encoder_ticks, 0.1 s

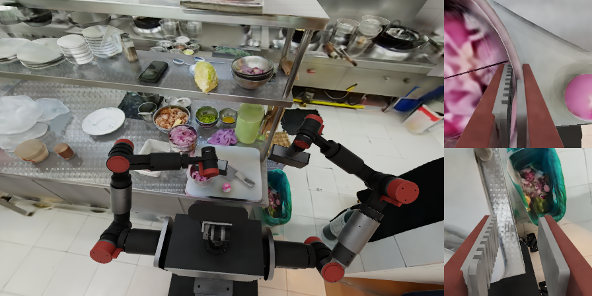R joints 45 67 2 -84 109 108 76, 363 -267 224, 36 -9 -93, -25 -97 -1, 23. L joints -63 100 20 -85 -142 72 -73, 341 46 120, 26 -2 -97, -9 -100 0, 3. Camera -120 -6 920, 62 2 -79, 7 -100 3
2563,2808,2068,1095,3284,3274,2915,23,1332,3183,2278,1078,427,2865,1222,3

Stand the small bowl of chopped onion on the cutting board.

2561,2807,2065,1095,3282,3274,2916,22,1335,3186,2285,1053,436,2837,1208,0
